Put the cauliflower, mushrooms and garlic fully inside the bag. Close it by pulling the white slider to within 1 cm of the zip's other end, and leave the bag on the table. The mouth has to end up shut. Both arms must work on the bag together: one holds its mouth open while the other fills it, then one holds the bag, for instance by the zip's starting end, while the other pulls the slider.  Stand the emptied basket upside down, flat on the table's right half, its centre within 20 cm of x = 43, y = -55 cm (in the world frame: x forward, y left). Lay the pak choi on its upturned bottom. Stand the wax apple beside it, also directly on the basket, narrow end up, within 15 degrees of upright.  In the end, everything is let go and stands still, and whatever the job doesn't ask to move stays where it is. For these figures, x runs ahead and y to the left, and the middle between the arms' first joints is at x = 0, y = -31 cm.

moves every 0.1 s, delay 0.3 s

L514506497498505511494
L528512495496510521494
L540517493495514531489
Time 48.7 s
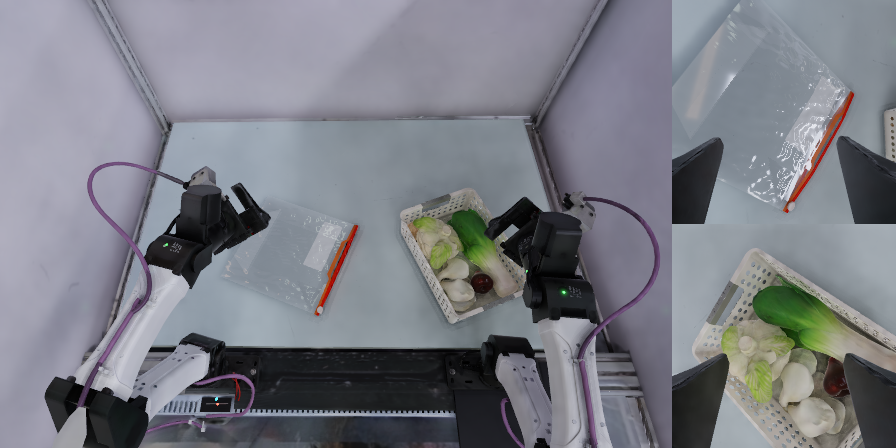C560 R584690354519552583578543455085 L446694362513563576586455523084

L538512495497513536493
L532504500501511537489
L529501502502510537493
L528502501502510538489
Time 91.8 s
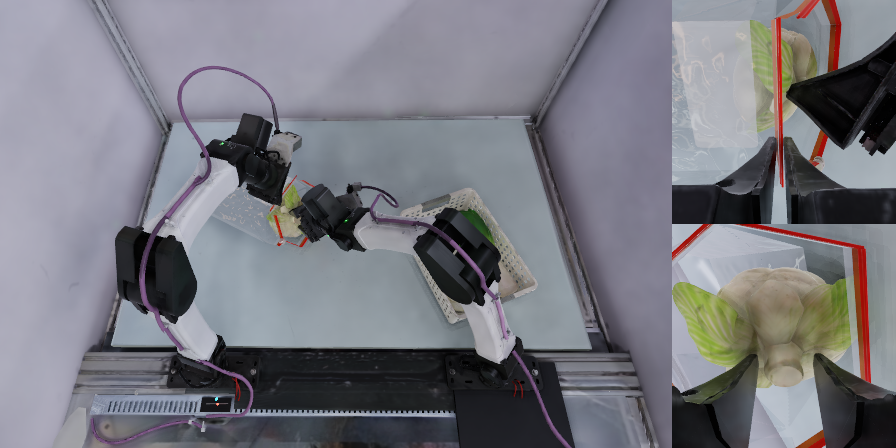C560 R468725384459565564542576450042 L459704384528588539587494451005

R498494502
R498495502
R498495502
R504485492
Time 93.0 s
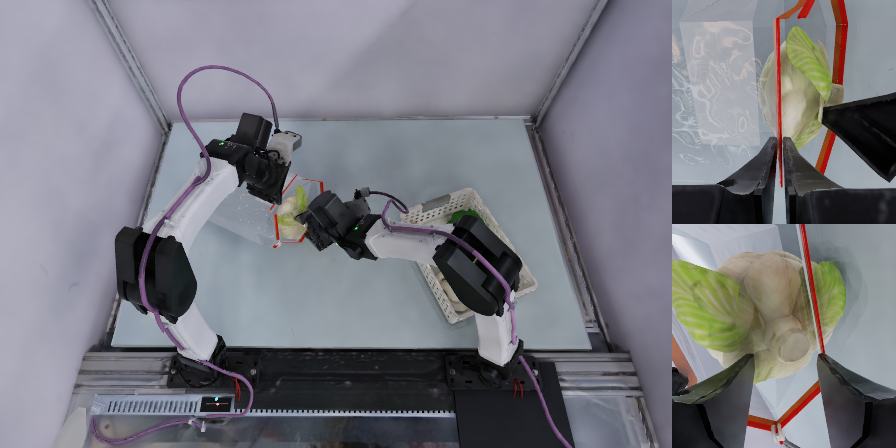C560 R475717374458565564542576451047 L460703385529587540587493451003

R540482483493499494506 L495494500497500498498
R544486486492498493506 L494493499496501498498
R549491487489496491505 L493492498495501497498
R539494487491496493500 L494499496494502498498
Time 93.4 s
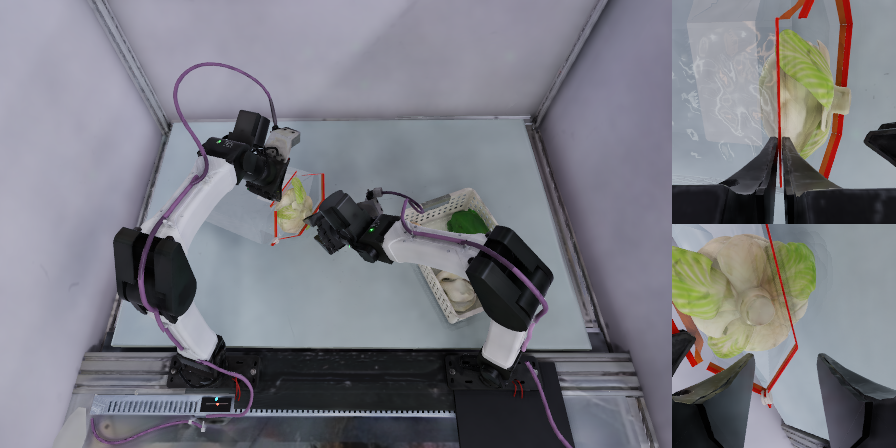C560 R482712370460567562544574449048 L459701386531586541587492451003

R538494484490494492505 L494504494492502499499
R539495481490493492500 L494504494492503499499
R546495481488493491500 L494503495491503499499
R541493484490494493500 L494507496491503500499
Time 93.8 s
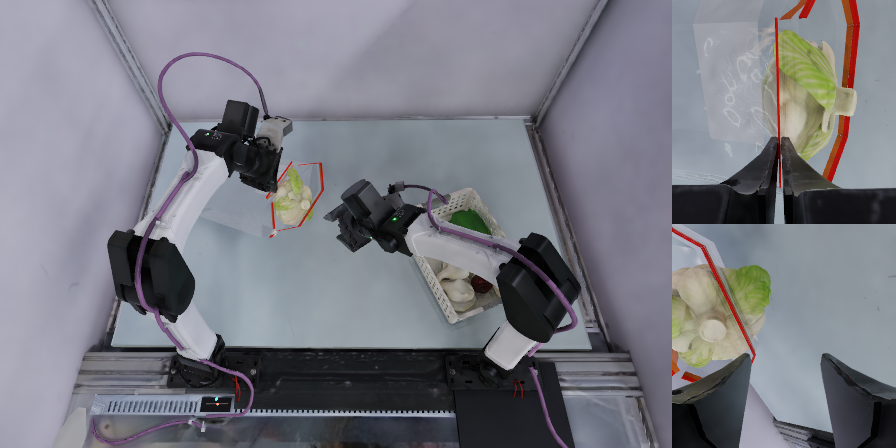C560 R496710369466576556550565443055 L458694388535583543587488453002

R542493483490494492500 L494509497490503500499
R541494480489493492500 L494511496490503500499
R545493480488492491500 L493509497490503499499
R538490483490493493500 L493510496491503500499
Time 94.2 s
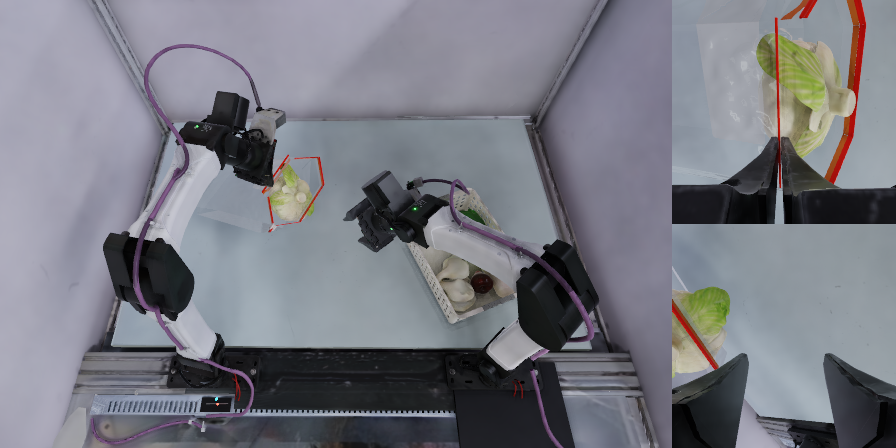C560 R508710366471583548556555438056 L456690388538582542587484453001

R538488484491493493508 L495513496491503501499
R537484484491492494508 L497518495491504502499
R541481485491492494506 L498520495492504502499
R535480487493494495500 L498521495492503502499
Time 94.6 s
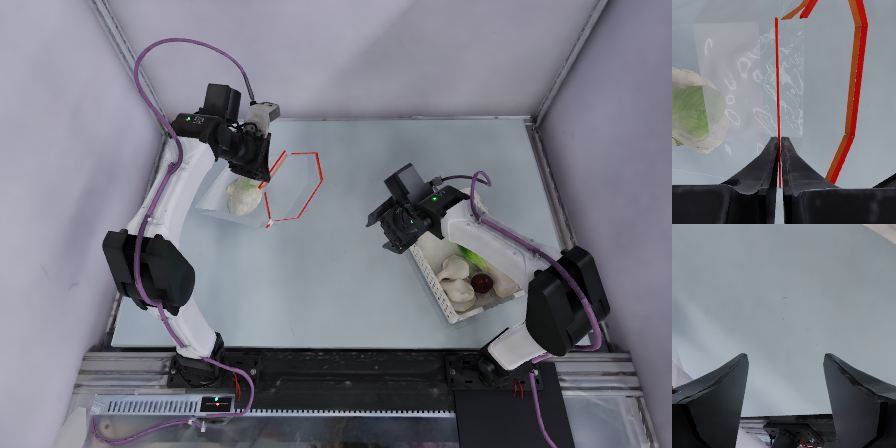C560 R520712364478590538562543434058 L455687389540582541586481453001

R536481485492493495505 L498520495493503503499
R537482483491492494505 L498520496493502503499
R542482483490492493500 L498519496493502503499
R536483486492494495500 L497515496494501503499
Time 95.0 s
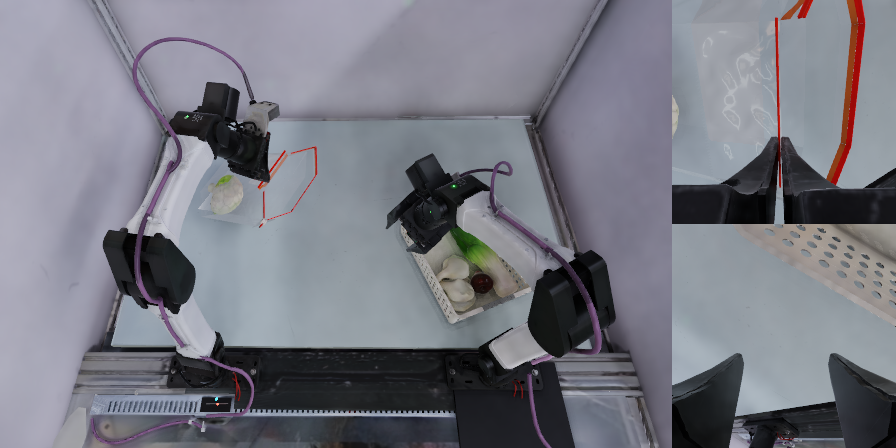C560 R533711362484594530566533433065 L455687389541582540586480452001

R536485484491493494500 L498509496497501502499
R537486483490493494500 L498503497
R543486483489493493500 L498501498
R537487486491494494500 L498501498
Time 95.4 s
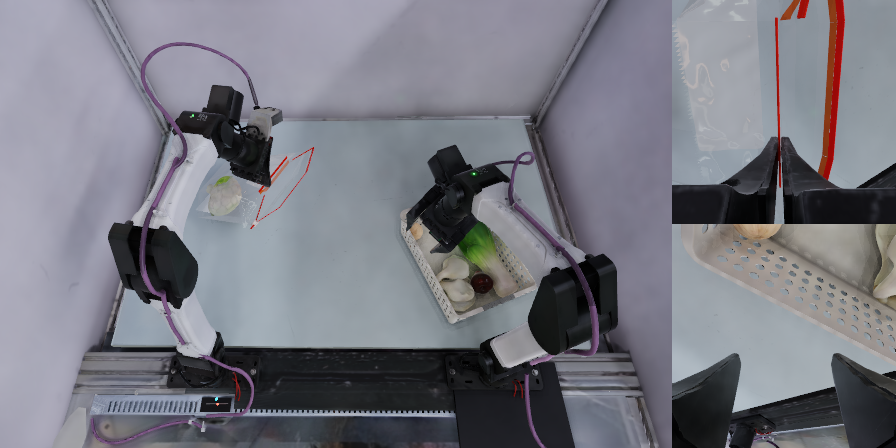C560 R544709359490597521571522433068 L455692388541585534585479452001

R535495484490493493507 L498501498
R533501485490493493507 L498501498
R533503487490494493506 L499500498
R527501490493496494500 L499498499
